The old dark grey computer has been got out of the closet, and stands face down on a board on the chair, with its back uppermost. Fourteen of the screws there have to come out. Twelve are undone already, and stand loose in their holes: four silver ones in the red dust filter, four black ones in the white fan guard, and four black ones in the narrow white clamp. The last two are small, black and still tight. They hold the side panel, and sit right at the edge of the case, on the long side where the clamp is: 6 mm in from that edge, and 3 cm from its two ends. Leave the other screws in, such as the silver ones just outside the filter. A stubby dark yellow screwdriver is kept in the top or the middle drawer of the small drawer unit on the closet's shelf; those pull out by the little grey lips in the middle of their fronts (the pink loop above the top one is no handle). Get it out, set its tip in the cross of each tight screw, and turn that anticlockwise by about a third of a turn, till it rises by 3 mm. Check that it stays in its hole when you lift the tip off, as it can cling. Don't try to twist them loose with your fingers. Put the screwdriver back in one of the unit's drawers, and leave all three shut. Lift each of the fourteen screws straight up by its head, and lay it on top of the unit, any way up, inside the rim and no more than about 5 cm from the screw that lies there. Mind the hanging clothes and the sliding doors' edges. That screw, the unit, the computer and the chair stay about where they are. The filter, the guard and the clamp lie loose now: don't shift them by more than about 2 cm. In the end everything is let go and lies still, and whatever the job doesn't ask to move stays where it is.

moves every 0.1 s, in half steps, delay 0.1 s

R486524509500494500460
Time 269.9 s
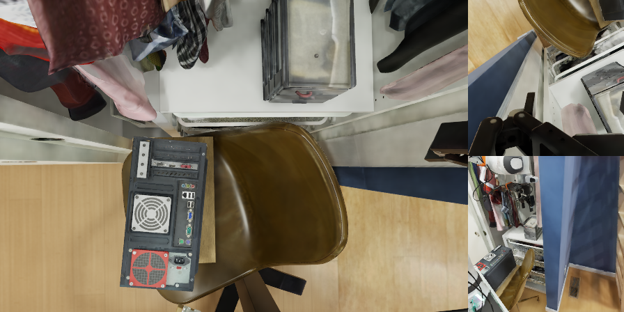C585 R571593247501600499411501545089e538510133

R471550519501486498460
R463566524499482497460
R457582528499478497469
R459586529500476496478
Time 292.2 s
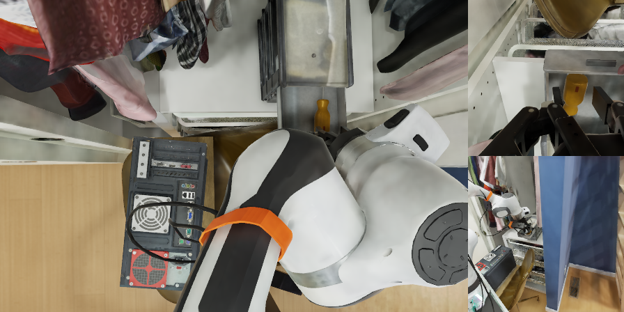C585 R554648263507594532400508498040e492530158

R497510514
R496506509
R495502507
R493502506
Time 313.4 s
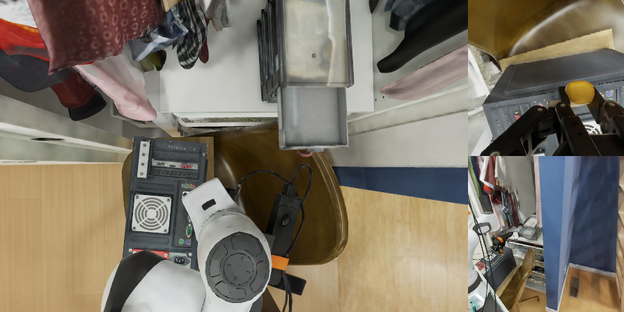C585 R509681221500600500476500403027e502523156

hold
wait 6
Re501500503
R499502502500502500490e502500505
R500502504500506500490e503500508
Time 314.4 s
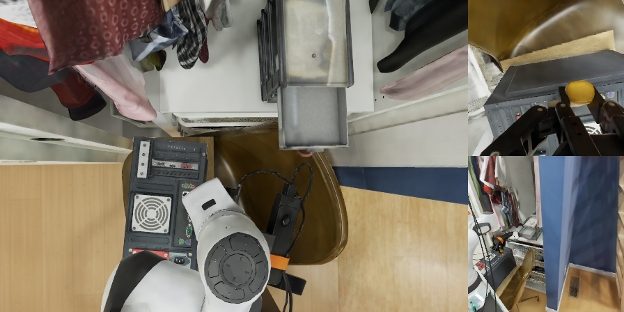C585 R509681221501600500476500403027e502523156

R502504505498510499490e506502513
R503506508498512499490e508502518
R506508513499516497490e510502523
R504508517499520497490e515502527
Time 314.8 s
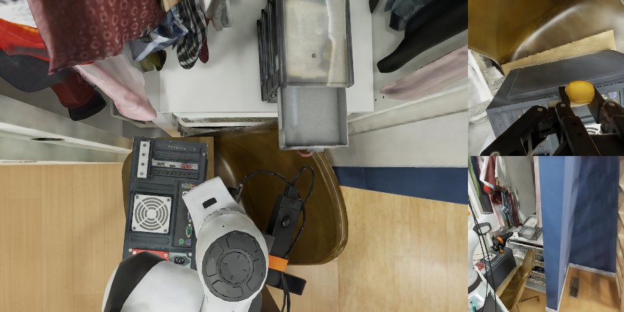C585 R510682222503600500471500404027e502523157

R504508519499524497490e516502530
R503508520499526497490e520502531
R502506522499528497490e524502533
R501506524498530499490e528500534
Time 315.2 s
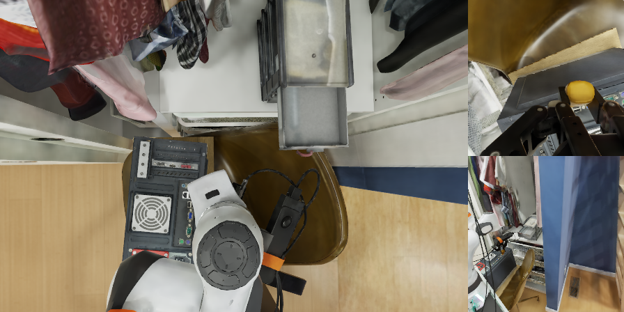C585 R511683224506600499460502409027e504524161

R501506526500534500490e529500535
R500504528500536500490e533500536
R499504530502538501490e538500536
R497502531504538501490e540498535
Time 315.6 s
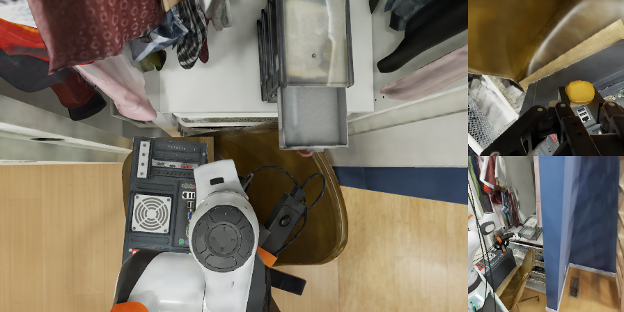C585 R512684228508600499445504417027e507525166

R494500532504540501490e543498534
R494498532505540504490e546496531
R492494531505540504490e549496528
R492492533507542505490e550494526
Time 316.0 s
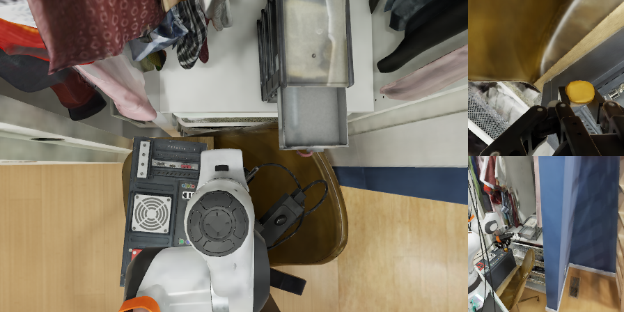C585 R512685234509600501430508429027e511525171

R493488534506542507490e552494522
R493486534508542507490e552494520
R493484534508542507490e553494518
R493484534508542507490e552494516
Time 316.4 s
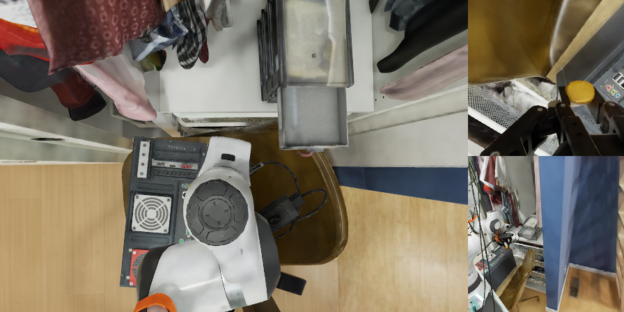C585 R510684241508600506417510446027e517525175

R496482533507540509490e551494513
R496480533507540509490e549494512
R499480532507538509490e548494510
R499478530509536510490e547494507
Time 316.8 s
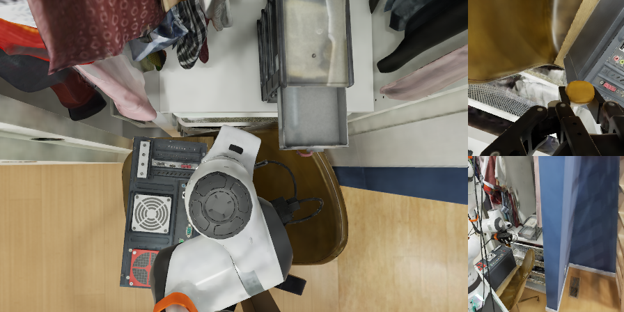C585 R509682247505599510407508464027e523525177

R502478529507534509490e543494506
R503478527507532509490e542494503
R503478525506530507490e538494502
R505480521506528507490e534496500
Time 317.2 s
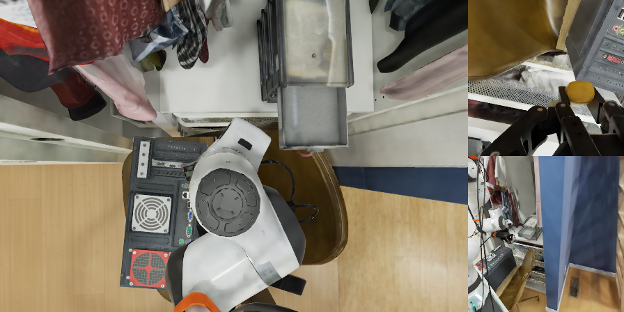C585 R508678253502599516402505480027e529525179

R505480519506526507490e532496500
R507482516504524506490e529496498
R508484512504520506490e525496497
R507486509502518505490e520496497
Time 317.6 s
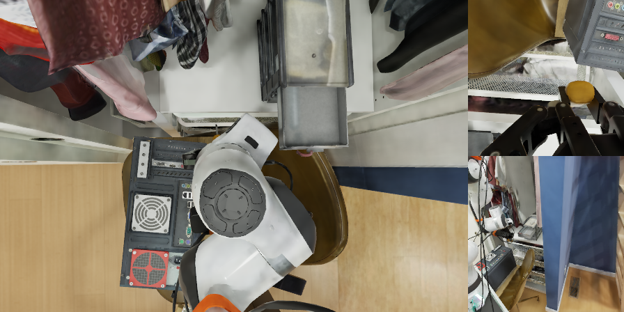C585 R507676256500598520400501492027e532525179

R509490505501514503490e517496496
R508492501499510502490e512496496
R510496497e510496495
R508496495
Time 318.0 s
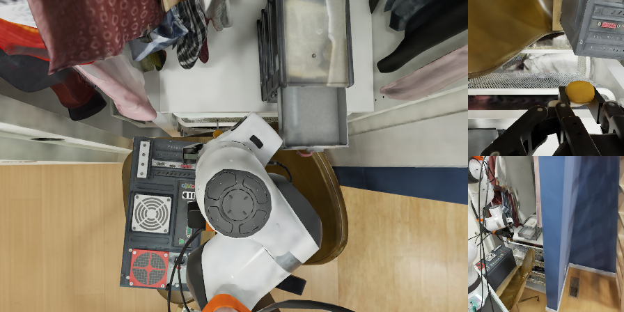C585 R507675258499598522400499497027e534525179

R509498493
R509498493
R509498493
R511498494
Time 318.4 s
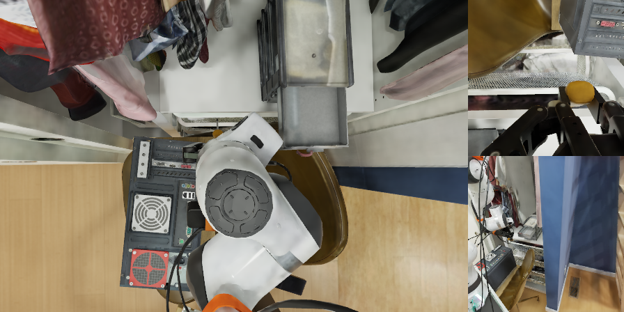C585 R507675258498598522400499498027e534525179

R509498493
R507500492
R505500491
R503500493
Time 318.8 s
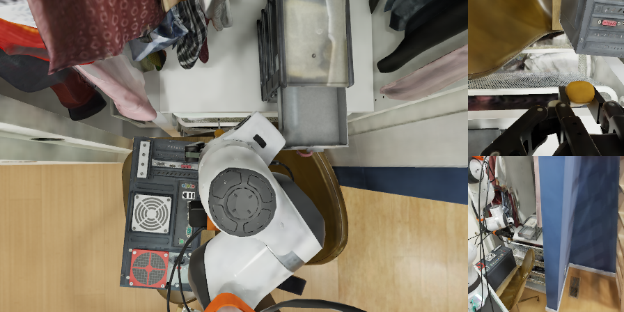C585 R508675258499598521400499498027e535524179

R502500494
R502500494
R501500496
hold
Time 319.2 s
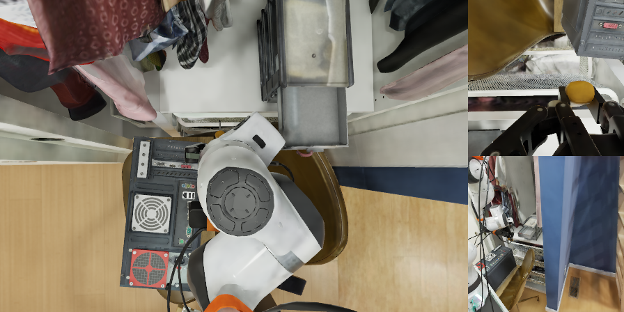C585 R508675257499598521400500498027e535524179

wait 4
R499500515
R500498528
R500494539
R498490549
R496488554
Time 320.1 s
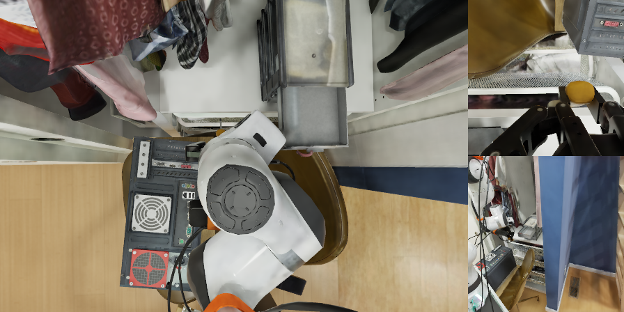C585 R509673259500598521400500498027e535524179

R494488555
R492490555
R492488565
R491486574
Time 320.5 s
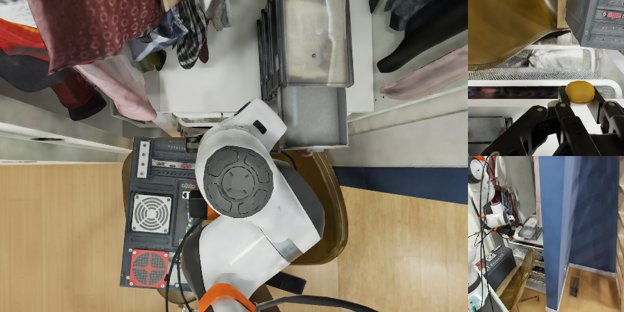C585 R509671262501598519400502498027e536524179

R491488578
R490492576
R490500565
R490506558
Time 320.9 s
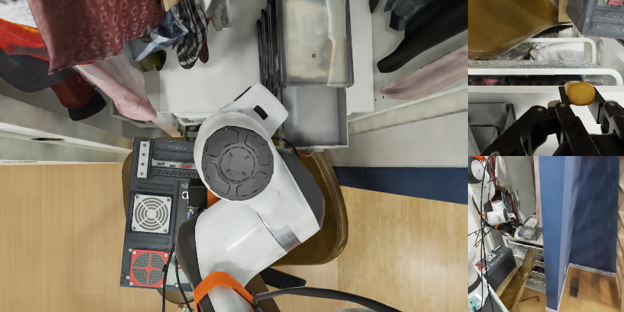C585 R509668267502598520400502498027e537524179

R489510556
R488510553
R487510555
R488510553
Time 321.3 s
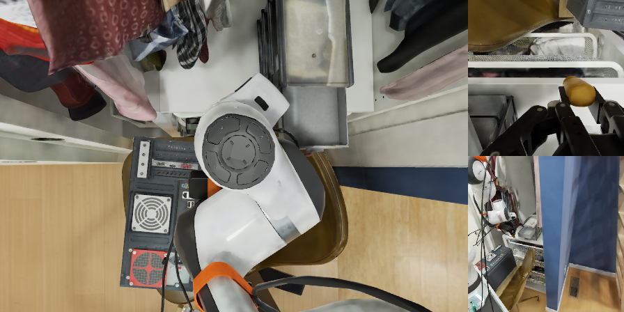C585 R509668270502598520400502498027e537525180

R487510551
R488510547
R489510545502500505490
R489510541502500505490
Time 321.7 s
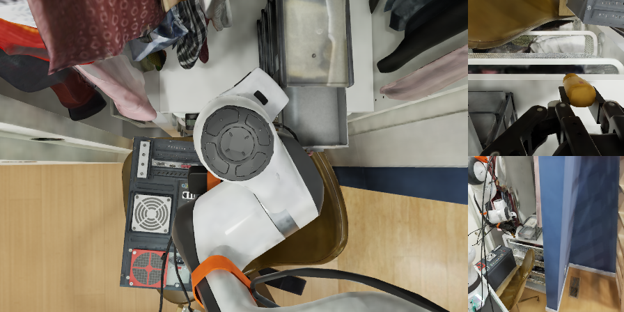C585 R509668271502598520400503498027e537526181

R489512539
R488512536
R489512534
R492508527
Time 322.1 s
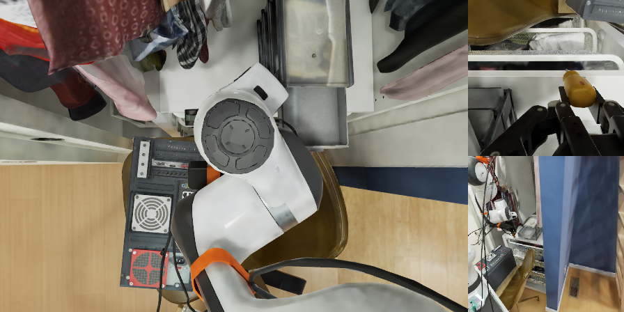C585 R509669274501598520400502498027e537527182

R494504517
R495500507
R497498497
R498496493
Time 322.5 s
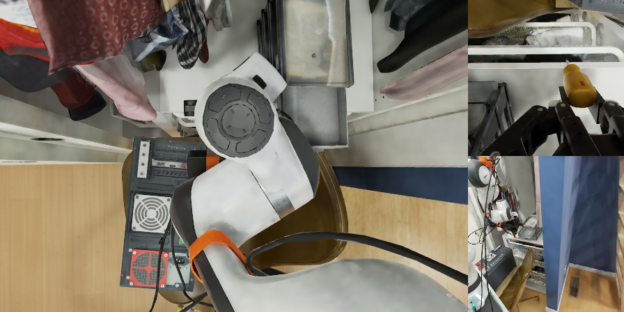C585 R508670277500598520400501498026e537529185

R498496493
R498496493
R498496493
R498496493
R499496491
R501498492
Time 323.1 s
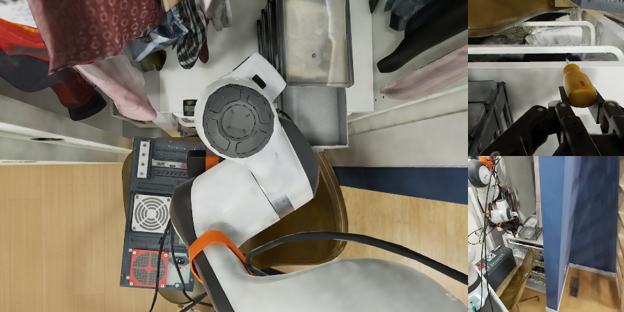C585 R507670277500598521400500498026e537529185

R504498491
R504496491
R505496491
R505498491
